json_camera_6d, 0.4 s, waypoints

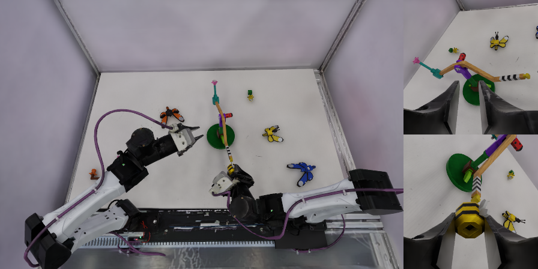R 108 126 860, -38 -69 62, 65 -68 -35, 34. L -11 -7 775, 87 -41 28, 44 89 -8, 24. Camera 968, -3 -48 -88
{"right": {"position": [0.108, 0.126, 0.860], "rotation": [-0.664, -0.268, -0.698, 0.646, -0.675, -0.355], "gripper": 0.034}, "left": {"position": [-0.011, -0.007, 0.775], "rotation": [0.215, -0.193, -0.957, 0.445, 0.892, -0.080], "gripper": 0.024}}

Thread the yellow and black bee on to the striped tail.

{"right": {"position": [0.110, 0.115, 0.869], "rotation": [-0.681, -0.266, -0.682, 0.657, -0.634, -0.408], "gripper": 0.000}, "left": {"position": [-0.008, 0.002, 0.798], "rotation": [0.250, -0.214, -0.944, 0.419, 0.903, -0.093], "gripper": 0.023}}
